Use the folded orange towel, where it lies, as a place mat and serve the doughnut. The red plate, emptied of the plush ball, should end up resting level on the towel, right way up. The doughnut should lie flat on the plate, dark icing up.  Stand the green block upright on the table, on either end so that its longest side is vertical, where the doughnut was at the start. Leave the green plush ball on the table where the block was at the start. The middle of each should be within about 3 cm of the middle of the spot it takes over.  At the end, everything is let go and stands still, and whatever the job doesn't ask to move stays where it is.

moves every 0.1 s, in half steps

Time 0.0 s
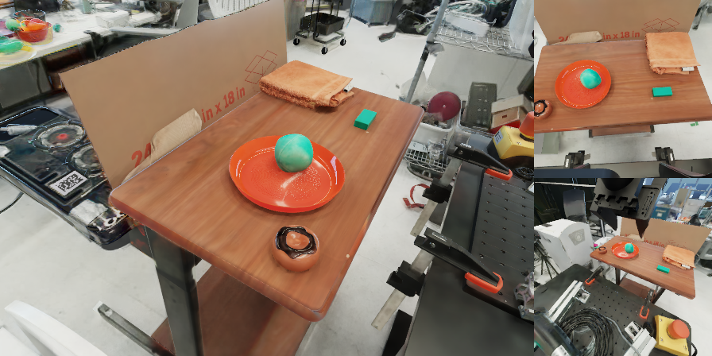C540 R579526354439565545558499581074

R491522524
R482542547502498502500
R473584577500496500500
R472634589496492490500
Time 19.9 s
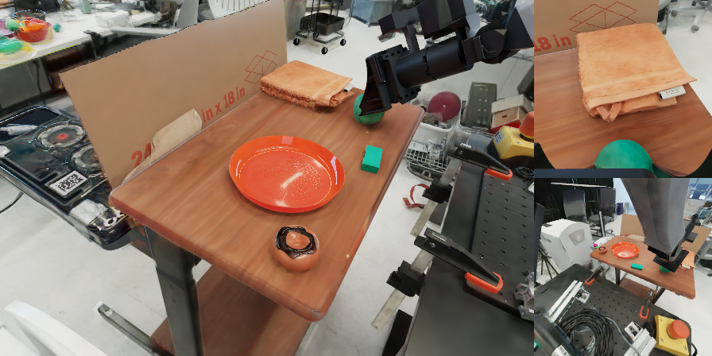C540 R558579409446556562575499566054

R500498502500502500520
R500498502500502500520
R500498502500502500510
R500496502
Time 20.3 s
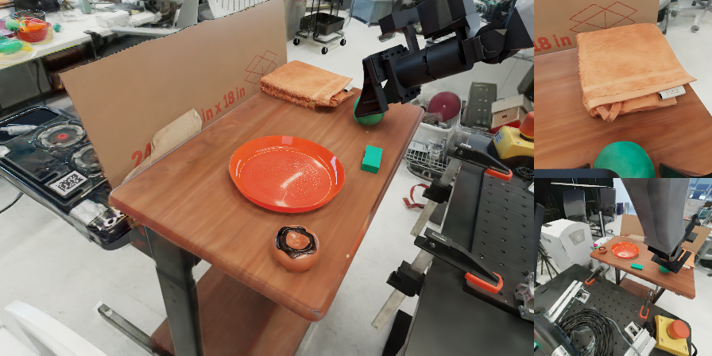C540 R558579409446556562575499566074

R502464500502502504500
R502432500506500506500
R510394492506500508500
R514358487508502510500
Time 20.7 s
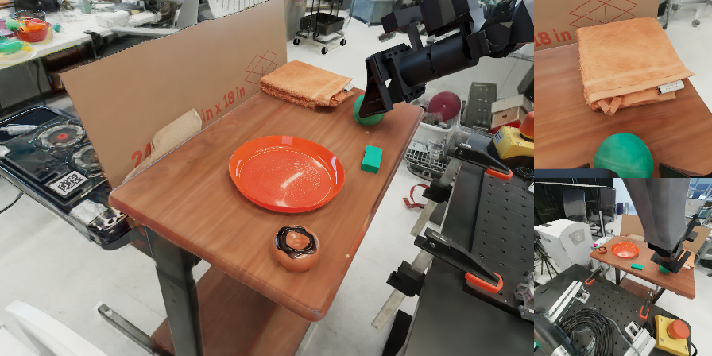C540 R560576406447559561575499566074

R502332462514492507500
R493332436516482503500
R462392401520462493500
R437450378521448485500
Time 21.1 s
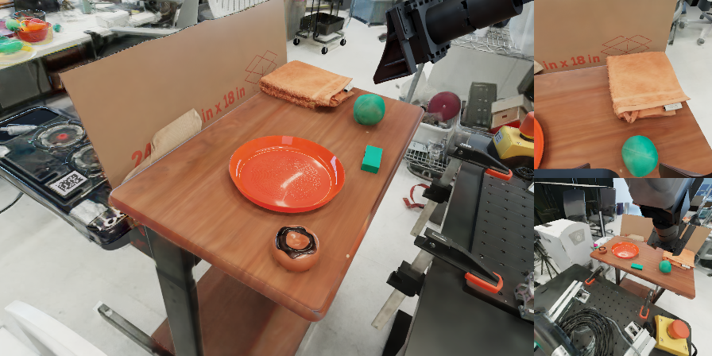C540 R555555395440555558566494574074

R428510363519438473460
R430540359519436467460
R433540367521436469462
R433546373521436469484
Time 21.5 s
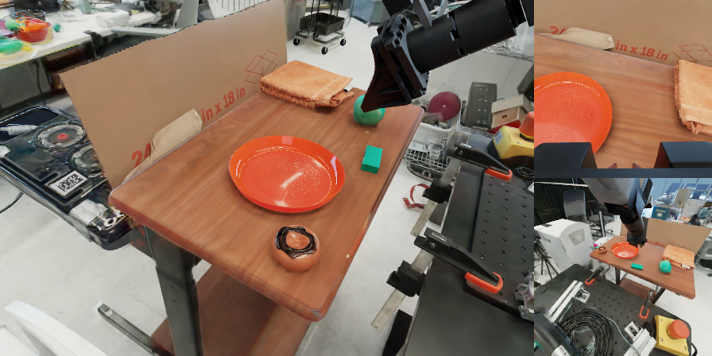C540 R540560370431561539534479592019

R435552373519436465500
R431546375521436467500
R417520383523436475500
R407500388523436483500
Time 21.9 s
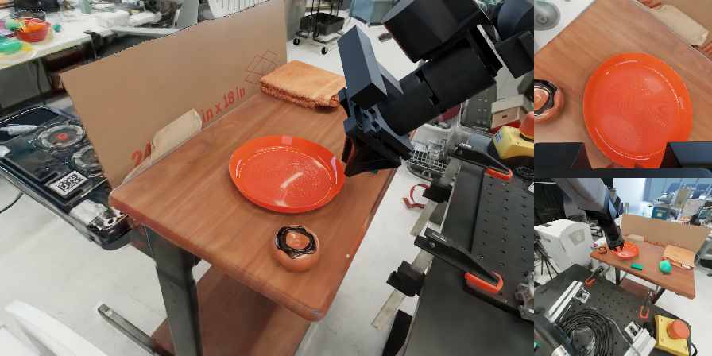C540 R529571345435574518493471595021

R418492411522446489500
R433494433518456491500
R461492472512474498500
R474486497508488502500
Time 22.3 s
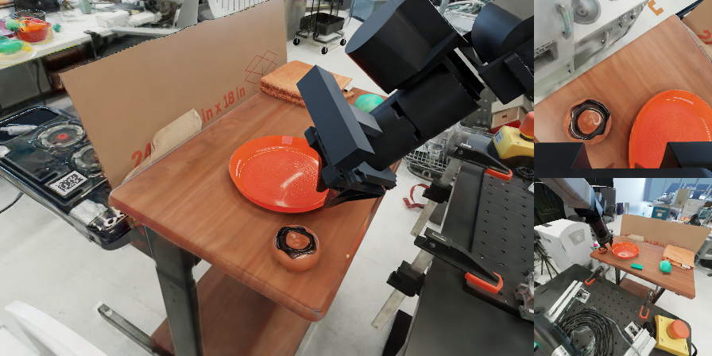C540 R520573332437577509470466589021

R484482509504496504500
R484482511
R486484511
R486484511
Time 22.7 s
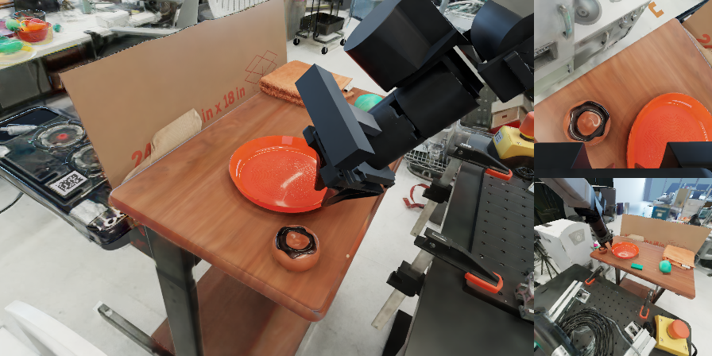C540 R519572332436577509469464588021

R488488508
R494494506
hold
hold
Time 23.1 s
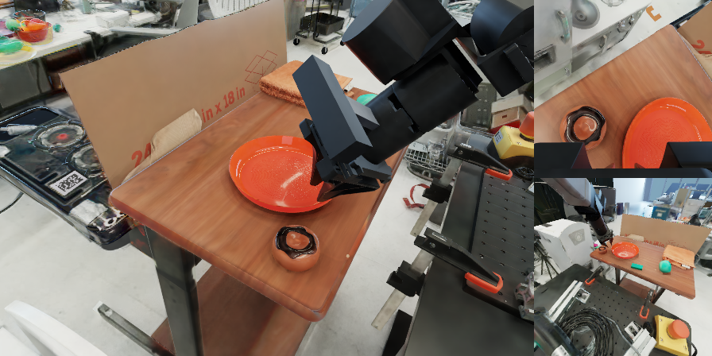C540 R518570332435576509469464588021

hold
hold
hold
hold
hold
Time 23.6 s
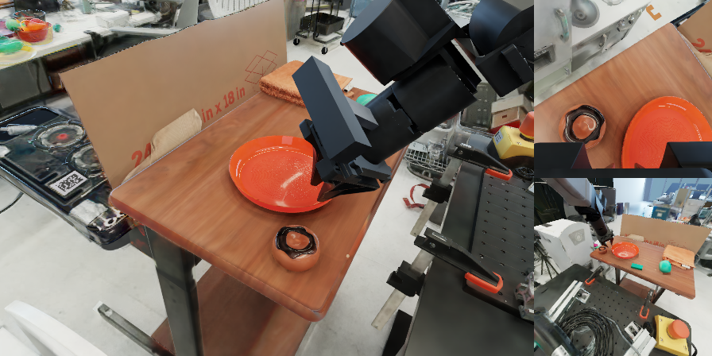C540 R518571333436576509469464588021

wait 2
R498522506504500500500
R496544512510500500500
R497556516512502498500
R509564516512502492500
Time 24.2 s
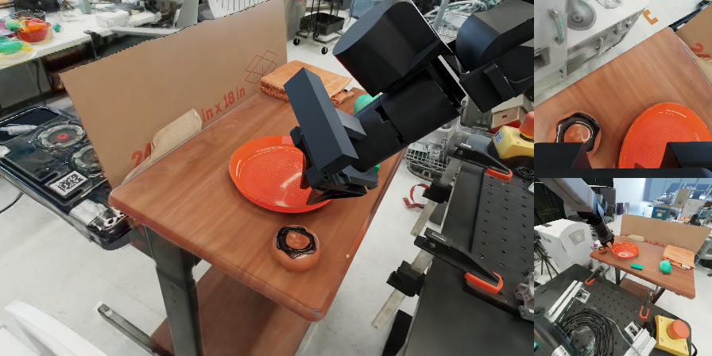C540 R515574334434574510470461587021

R517560515510504490500
R517550515510506492500
R516534511508504494500
R518526509506504496500
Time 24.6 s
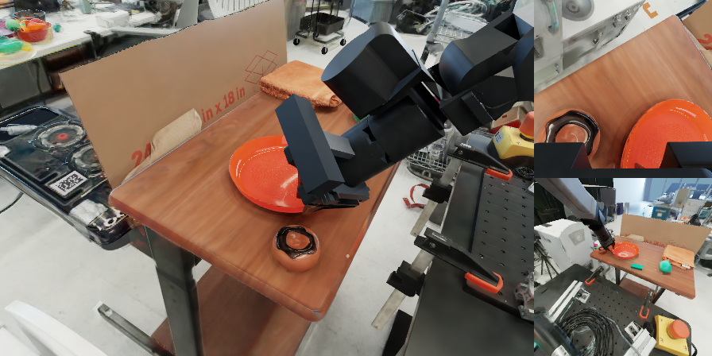C540 R514579335435575513470459586021

R518520505506504496500
R520520505504504494500
R520520503504504494500
R520520503504502494500
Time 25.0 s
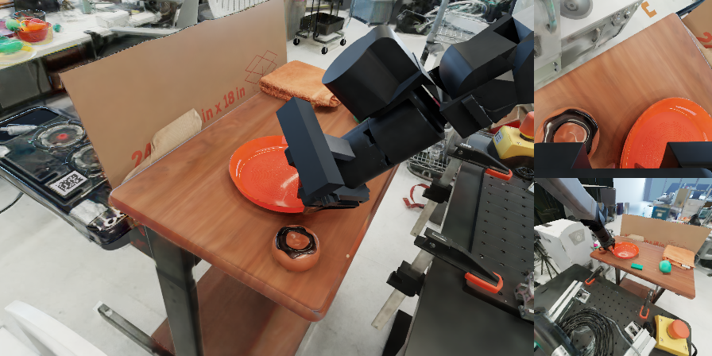C540 R515580336435575514470458586021

R516516503502502496500
R508508502
hold
hold
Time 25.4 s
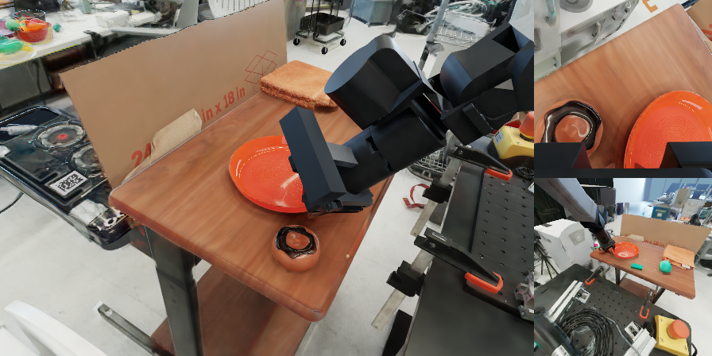C540 R517582336437576515470458586021

hold
hold
R500500500500500500478
R500498500500500500478
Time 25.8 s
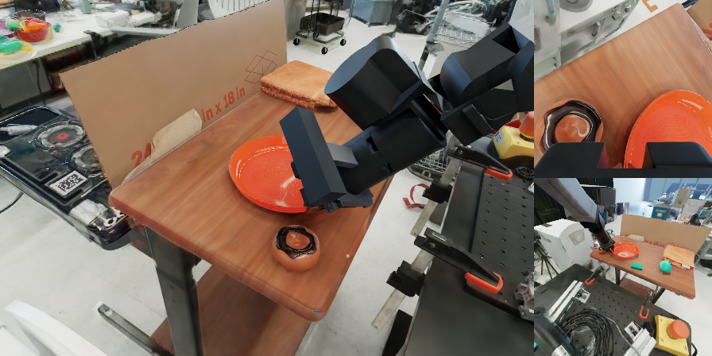C540 R517582336437576515470458586004

R500498500500500500493
hold
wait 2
R496466500500500504498
R492432500502500508498
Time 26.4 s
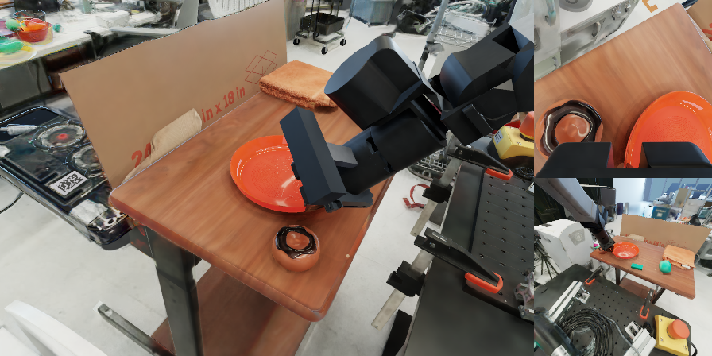C540 R517582336437576515470458586002

R496402512502500508498
R495372526502500510498
R495382580505500514498
R497402626507498518498
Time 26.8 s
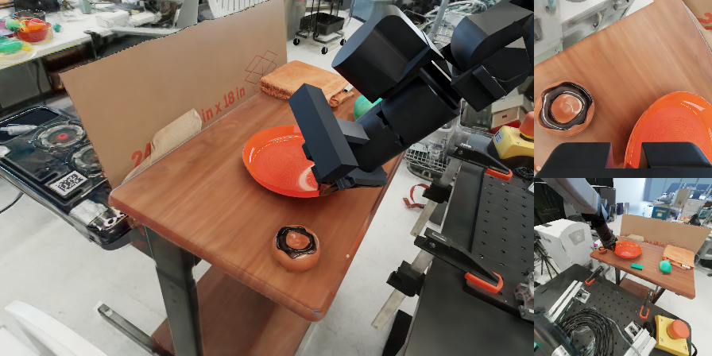C540 R521576342441579515469460586002

R508428654507496516498
R518446657506492510498
R512444648508488510498
R504446640508484512498
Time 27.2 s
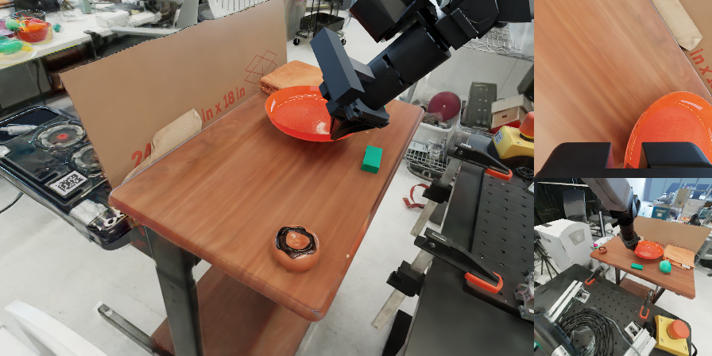C540 R529571371440578520473457586002

R506460640506482508498
R512472640504484506498
R512474644506484506498
R510468646508484508498
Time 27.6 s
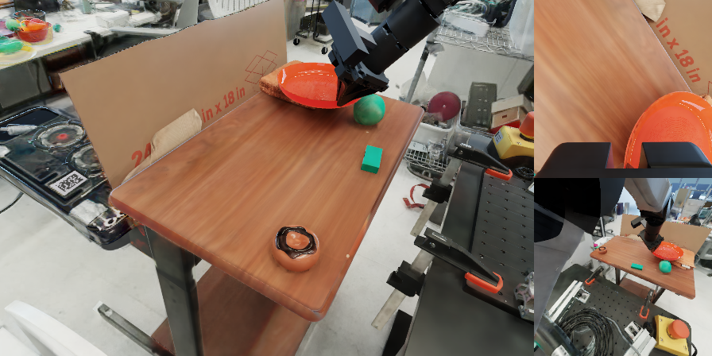C540 R535569396441578519471457586002

R506470642508484508498
R504474638508484508498
R490500594504486506498
R476522551502488506498
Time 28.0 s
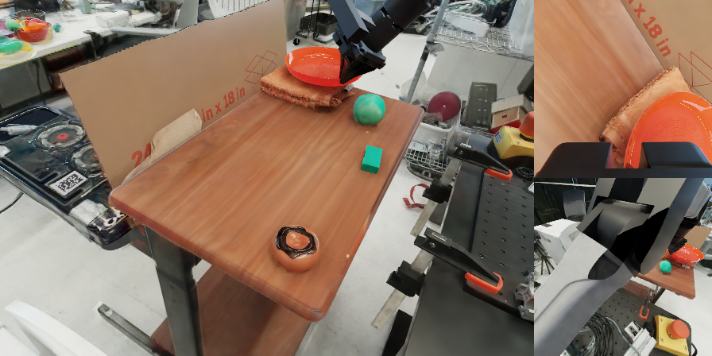C540 R540570418441579519470456585002

R471528513500488506498
R464522493500488506498
R468502493502490506498
R470498491502492506498
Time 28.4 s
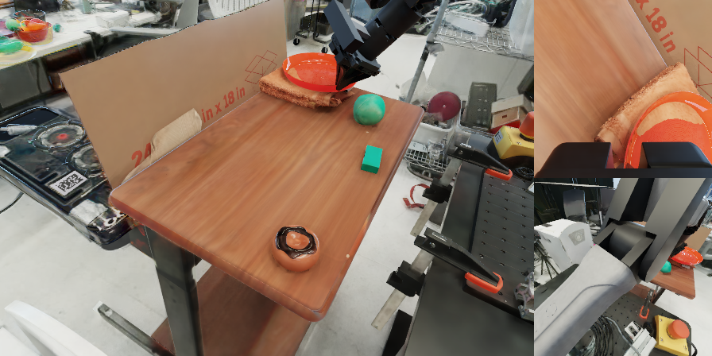C540 R539574419441579518468457584002

R472498489500492506498
R474498489500494506498
R476498489500494506498
R478500489500494504498
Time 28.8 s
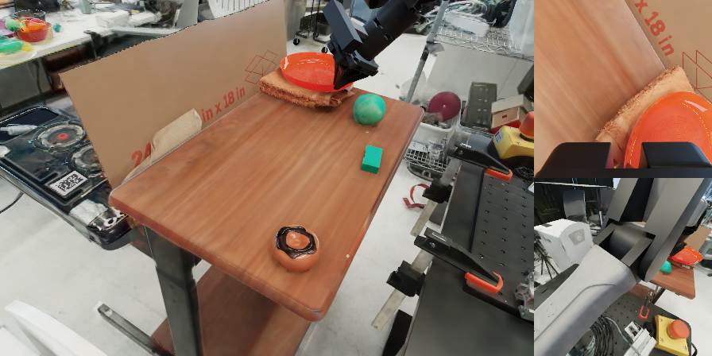C540 R538574419440578518468456584002

R482500489498494502498
R488500494
R496498498
hold
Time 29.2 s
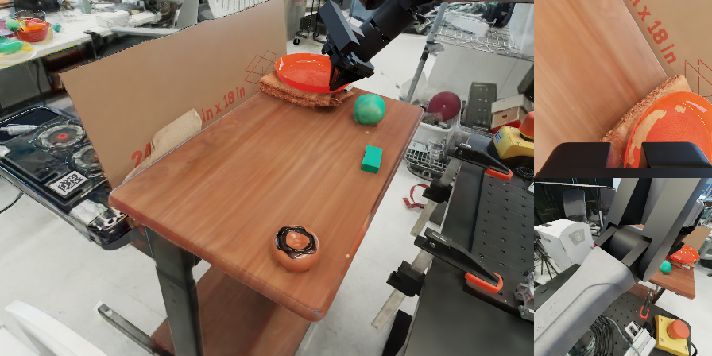C540 R536574418439577516466456583002

hold
hold
hold
hold
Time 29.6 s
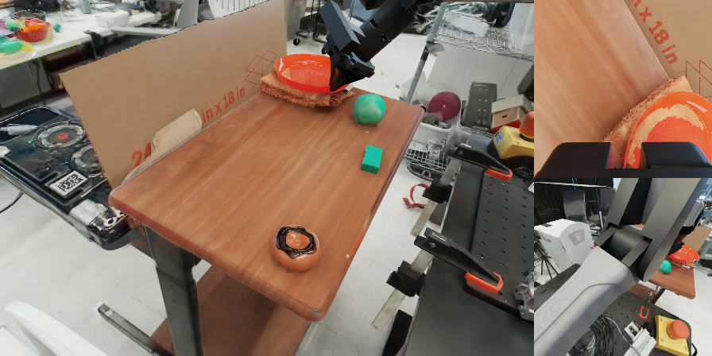C540 R536574418439577516466456583002

hold
hold
R500498502502502502519
R500498502502502502519
R502498500500502500516
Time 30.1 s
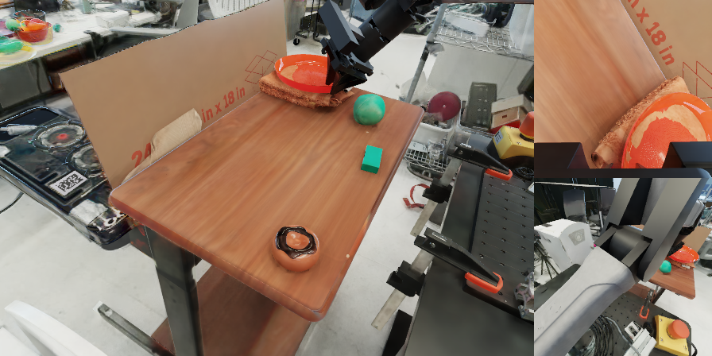C540 R535574418438577517467455583022

R506498496
R504458498502502502500
R500420502506502506500
R500394488511502514500
